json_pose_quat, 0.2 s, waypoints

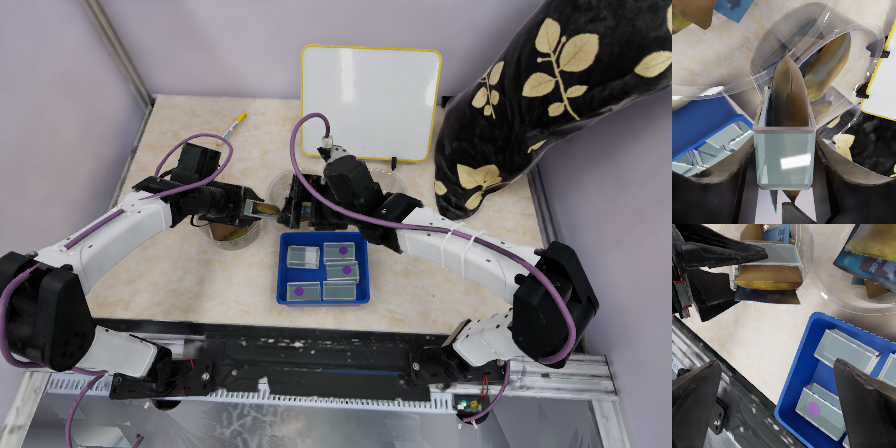R 272 10 191, 53 64 -56, 29 -75 -59, 84. L 330 114 134, 43 -31 -85, 83 -23 51, 34. Camera -123 -47 864, 49 -2 -87, -5 -100 0
{"right": {"position": [0.272, 0.010, 0.191], "rotation": [0.349, -0.882, -0.038, -0.315], "gripper": 0.084}, "left": {"position": [0.330, 0.114, 0.134], "rotation": [0.263, 0.779, 0.562, 0.089], "gripper": 0.034}}

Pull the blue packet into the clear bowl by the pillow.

{"right": {"position": [0.285, 0.021, 0.198], "rotation": [0.362, -0.871, -0.034, -0.331]}, "left": {"position": [0.335, 0.101, 0.162], "rotation": [0.315, 0.770, 0.546, 0.101], "gripper": 0.023}}
